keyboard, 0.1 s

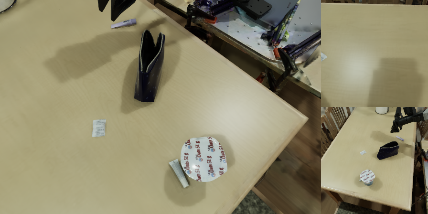R -144 398 477, -61 53 -59, -69 1 72, 49. Camera 542, -1 90 44, 100 2 0

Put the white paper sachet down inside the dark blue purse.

> a6 s12 q3 x1
